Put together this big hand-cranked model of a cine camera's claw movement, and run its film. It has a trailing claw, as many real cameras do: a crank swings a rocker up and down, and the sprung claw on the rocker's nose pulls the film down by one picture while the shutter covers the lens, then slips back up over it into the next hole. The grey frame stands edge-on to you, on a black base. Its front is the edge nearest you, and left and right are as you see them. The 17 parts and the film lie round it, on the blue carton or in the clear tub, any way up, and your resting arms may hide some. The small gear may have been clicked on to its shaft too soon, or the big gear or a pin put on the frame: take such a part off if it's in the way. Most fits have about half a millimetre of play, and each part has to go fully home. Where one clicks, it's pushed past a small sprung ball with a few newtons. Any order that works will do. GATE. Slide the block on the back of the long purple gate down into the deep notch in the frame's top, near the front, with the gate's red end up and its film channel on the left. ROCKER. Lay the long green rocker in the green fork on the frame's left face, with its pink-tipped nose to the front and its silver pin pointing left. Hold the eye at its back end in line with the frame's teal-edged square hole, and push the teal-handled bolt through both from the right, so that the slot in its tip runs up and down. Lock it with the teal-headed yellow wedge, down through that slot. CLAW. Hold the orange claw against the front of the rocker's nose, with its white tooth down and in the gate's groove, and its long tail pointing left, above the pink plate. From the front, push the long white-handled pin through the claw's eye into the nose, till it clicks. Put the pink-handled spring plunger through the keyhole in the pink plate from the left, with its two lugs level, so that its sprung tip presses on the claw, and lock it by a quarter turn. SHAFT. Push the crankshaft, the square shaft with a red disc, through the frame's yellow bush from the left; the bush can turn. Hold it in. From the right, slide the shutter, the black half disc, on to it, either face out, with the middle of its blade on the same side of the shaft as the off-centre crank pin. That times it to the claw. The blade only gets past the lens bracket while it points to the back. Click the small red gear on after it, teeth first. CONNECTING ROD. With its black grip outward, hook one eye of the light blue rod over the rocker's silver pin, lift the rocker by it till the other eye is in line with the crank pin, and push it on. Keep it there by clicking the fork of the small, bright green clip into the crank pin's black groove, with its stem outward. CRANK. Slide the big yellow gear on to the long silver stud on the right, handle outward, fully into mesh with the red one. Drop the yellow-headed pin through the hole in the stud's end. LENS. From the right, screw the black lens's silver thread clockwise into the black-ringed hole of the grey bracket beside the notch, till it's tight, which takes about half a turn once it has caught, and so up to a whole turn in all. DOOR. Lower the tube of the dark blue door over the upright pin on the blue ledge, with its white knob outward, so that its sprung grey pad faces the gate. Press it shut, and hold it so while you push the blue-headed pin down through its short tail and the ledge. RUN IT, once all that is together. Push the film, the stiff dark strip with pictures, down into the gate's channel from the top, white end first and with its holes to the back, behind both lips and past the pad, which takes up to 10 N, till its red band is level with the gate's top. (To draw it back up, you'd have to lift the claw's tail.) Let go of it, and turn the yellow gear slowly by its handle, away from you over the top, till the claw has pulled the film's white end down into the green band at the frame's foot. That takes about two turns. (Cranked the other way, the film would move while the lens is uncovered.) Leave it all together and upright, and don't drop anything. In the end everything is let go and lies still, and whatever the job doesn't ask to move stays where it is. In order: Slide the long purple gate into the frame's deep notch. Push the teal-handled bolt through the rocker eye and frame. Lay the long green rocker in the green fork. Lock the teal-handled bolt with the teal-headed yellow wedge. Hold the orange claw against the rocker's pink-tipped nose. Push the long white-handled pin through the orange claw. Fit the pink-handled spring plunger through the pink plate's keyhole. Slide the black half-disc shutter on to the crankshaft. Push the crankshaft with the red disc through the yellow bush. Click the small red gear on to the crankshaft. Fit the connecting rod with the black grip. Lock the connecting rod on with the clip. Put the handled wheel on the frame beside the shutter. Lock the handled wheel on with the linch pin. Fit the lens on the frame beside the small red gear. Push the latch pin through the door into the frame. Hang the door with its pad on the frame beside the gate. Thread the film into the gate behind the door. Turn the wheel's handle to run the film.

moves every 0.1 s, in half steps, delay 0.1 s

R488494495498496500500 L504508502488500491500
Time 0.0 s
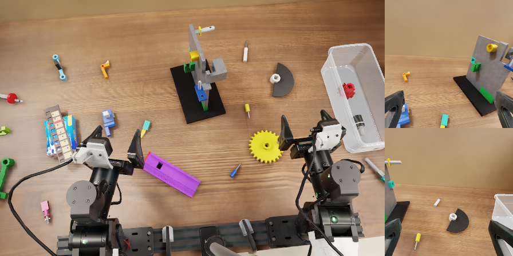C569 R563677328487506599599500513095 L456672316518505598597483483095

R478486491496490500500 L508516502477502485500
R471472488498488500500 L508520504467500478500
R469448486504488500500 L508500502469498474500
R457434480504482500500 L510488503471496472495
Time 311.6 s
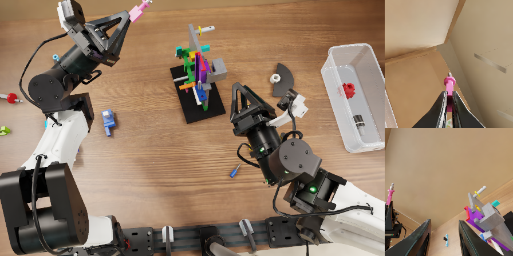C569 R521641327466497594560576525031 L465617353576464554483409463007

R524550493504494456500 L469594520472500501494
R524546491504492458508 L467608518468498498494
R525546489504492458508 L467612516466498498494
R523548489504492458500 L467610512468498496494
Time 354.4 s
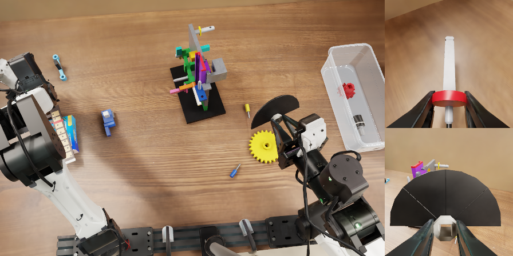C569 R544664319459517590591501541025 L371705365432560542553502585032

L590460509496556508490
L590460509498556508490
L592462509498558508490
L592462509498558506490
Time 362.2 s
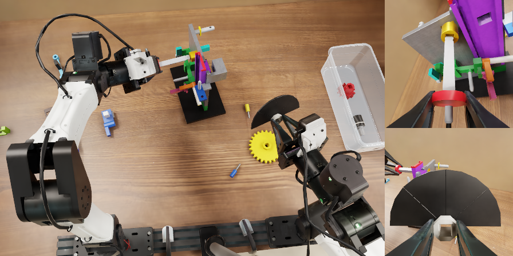C569 R544664319459517590591501541025 L477674360575545547525546415032

L504500502
L504500502
L506498504
L506498504
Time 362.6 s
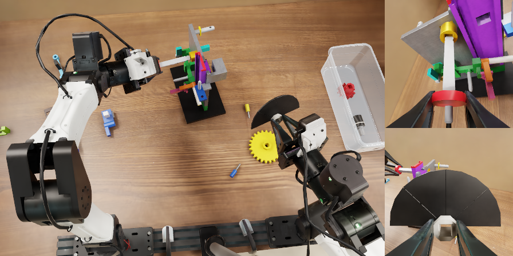C569 R544664319459517590591501541025 L477674359576546547525546415032

L506498506
L504498506
L504498506
L506498508
L508498508
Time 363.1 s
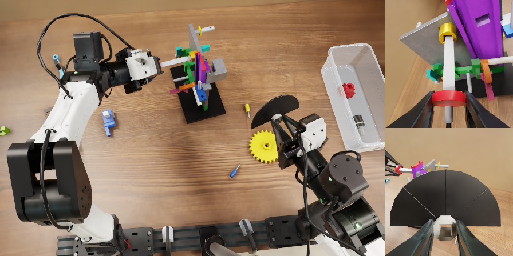C569 R544664319459517590591501541025 L477674359576546547525545414032

L508498508
L508496506
L508496506
L508496506
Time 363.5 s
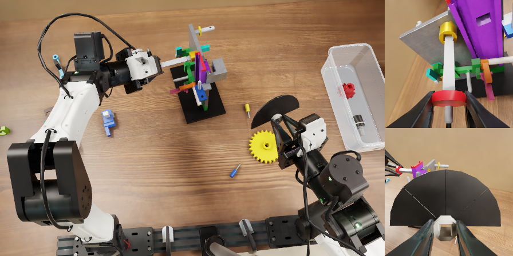C569 R544664319459517590591501541025 L477674359575546547526545414032

L508496506
L504498504
hold
hold
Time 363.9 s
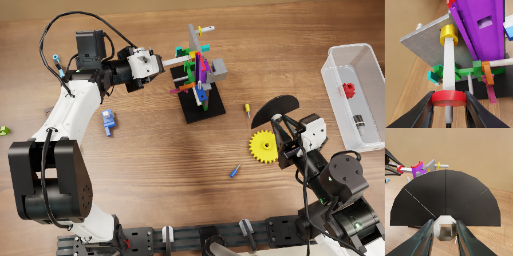C569 R544664319459517590591501541025 L478674360576546546525546414032

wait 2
L502500500
L506500500
L506500500
L506502500
L506502500
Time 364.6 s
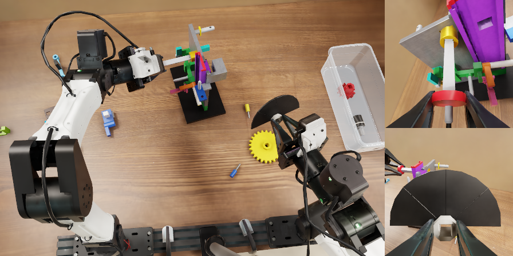C569 R544664319459517590591501541025 L479674360576546546524546415032

L506500500
L508500500
L508500500
L512500503
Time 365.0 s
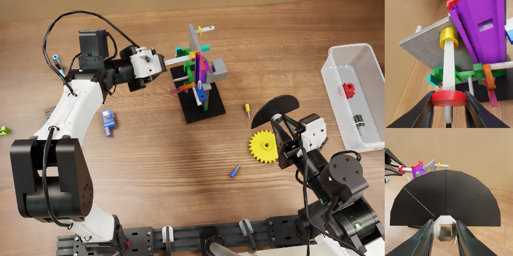C569 R544664319459517590591501541025 L480674361576546546524546415032

L514500503
L514500503
L514500503
L516500503
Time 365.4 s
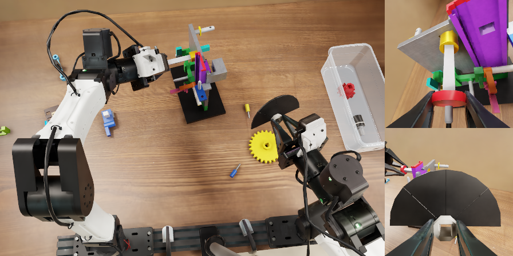C569 R544664319459517590591501541025 L482674361576546546524546415032

L516500503
L516500503
L516500503
L516500503
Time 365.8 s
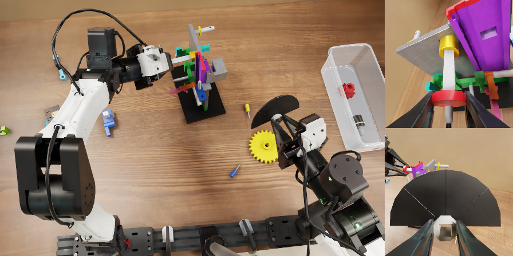C569 R544664319459517590591501541025 L484674362576546546524546415032

L516500503
L516500503
L516500503
L516500503
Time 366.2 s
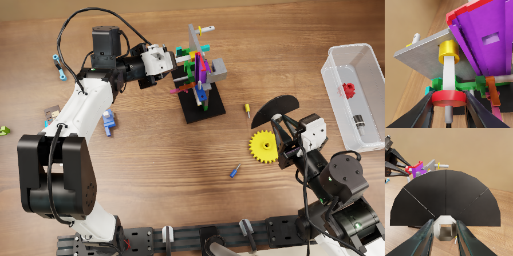C569 R544664319459517590591501541025 L487674362576546546524546415032

L518500505
L518500505
L516500503
L514500503
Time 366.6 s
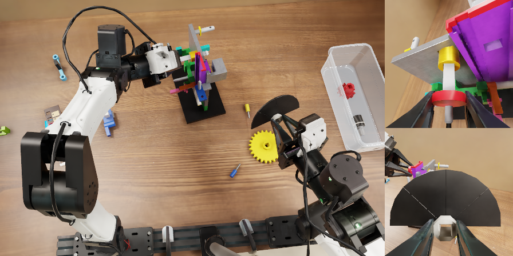C569 R544664319459517590591501541025 L489674363576546546524546415032

L516500503
L516500503
L516500503
L516500503
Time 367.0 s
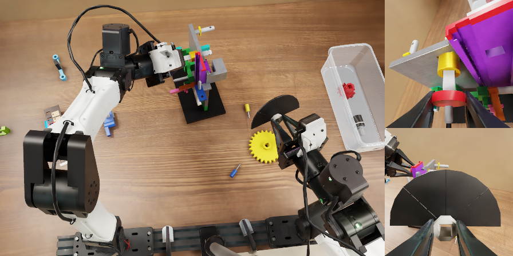C569 R544664319459517590591501541025 L491674364576546546524546415032

L518500505
L518500505
L516500503
L516500503
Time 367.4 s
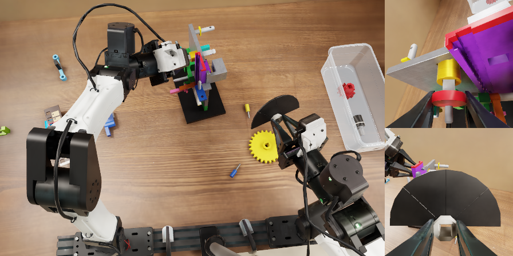C569 R544664319459517590591501541025 L494674364576546546524546415032

L516500503
L516500505
L516500503
L514500503500500500500
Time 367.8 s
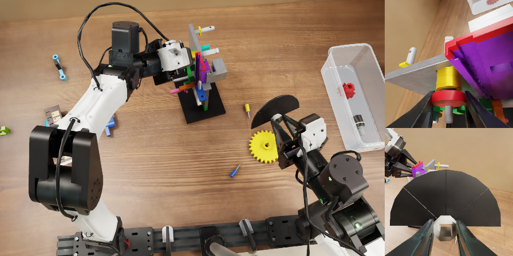C569 R544664319459517590591501541025 L496674365576546546524546415032

L512500501
L510500501
L508500500
L508500500
L508500500
L508500500
L508500500
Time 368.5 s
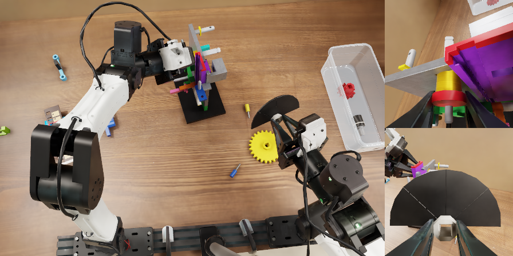C569 R544664319459517590591501541025 L496674365576546546524546414032

L508500500
L508498500
R502492494500494506490 L500500502500500500490
R507484486497488512490 L492500504500498500490
R491472489488478501490 L496500504506498502490
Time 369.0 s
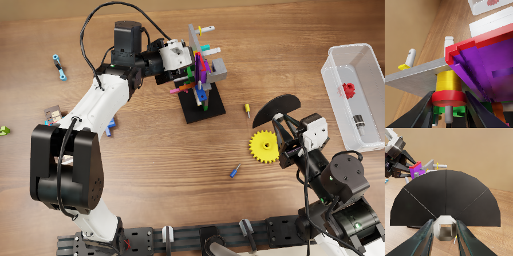C569 R547664319461517591592503539025 L496674365576546546525545414032

R462458492478466491490 L502498500514500505490
R446454505473458485490 L500500502524500507490
R449462515473458481490 L498500502533498512490
R453464526475458483490 L498500502539496514490
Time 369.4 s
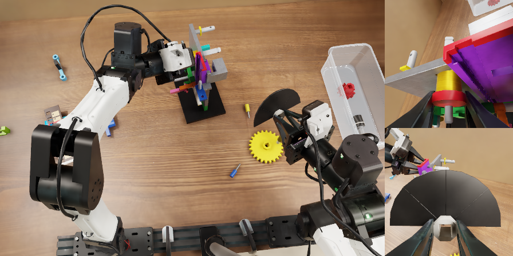C569 R543658320451534580586505551025 L496674365576543549524552418032

R452462532475456485490 L498500502543496516490
R454464542477454489490 L500500502545494518490
R453466550476452493490 L500500502545494518490
R457472560478452499490 L500500502545494518490
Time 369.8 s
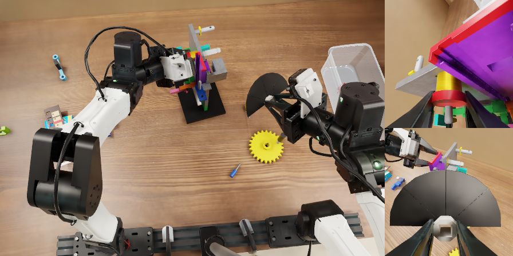C569 R538653327441553561576510564025 L497674366575534557520570432032

R459474566480452505490 L498500502543492518490
R468480544490462507490 L498500502529492516490
R470486544491466512490 L496502502527490513490
R471484551489466515490 L496502502529490514490
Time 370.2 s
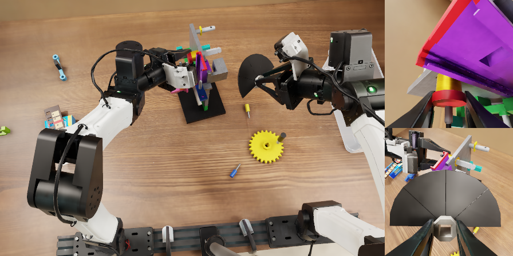C569 R534652338432560542564521574025 L497674366573527563515583446032

R475490557487470515490 L496502502527492511490
R481504561487470519490 L496500502525492511490
R483506563487472523490 L498500502525494511490
R484504567489472525490 L498500502525494511490
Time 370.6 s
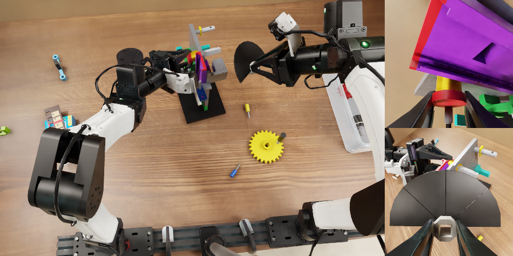C569 R532653349424559527553533578025 L497674366571521567512590458032

R486516567489476527490 L498500502523494511490
R490520570490478530490 L498500502522492509490
R492522570490480532490 L498500502522492509490
R496530570492482534490 L498502502518492507490
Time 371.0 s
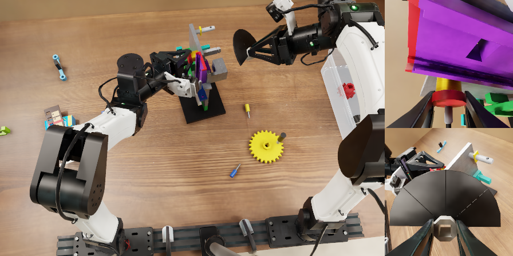C569 R532659362416553514542547578025 L497674366571516569509595469032

R499534566492486536490 L498500502514494507490
R503536564492488536490 L498500502512494505490
R505540562494492538490 L498502502508492504490
R509546563496494538490 L500502502506492504490
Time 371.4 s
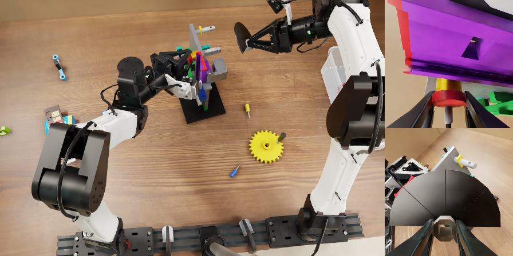C569 R534667373409542506532557576025 L497674366571513570508596475032

R511548557494496538490 L500502502504492502490
R513552555494500538490 L498502502502494502490
R513556553494504538490 L498502502502494502490
R514554547490506538490 L498502502502494502490
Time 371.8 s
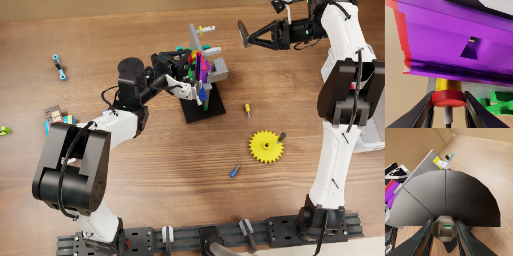C569 R537677382404529504523566572025 L497674366570513570507597475032

R500538530478506535490 L498502502502494502490
R487524517470506530490 L498502502502494502490
R478500501463504524490 L498502502502494502490
R474484493453504520490 L498502502502494502490
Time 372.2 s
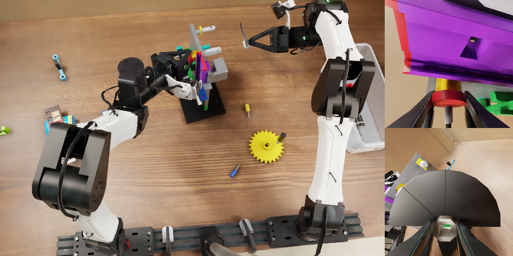C569 R538683385402518504517577561025 L497674366570513570507597475032

R471480488449504517490 L498502502502494502490
R465484484443504515490 L498502502502494502490
R461480476439502515490 L498502502502494502490
R463462472437502513490 L498502502502494502490
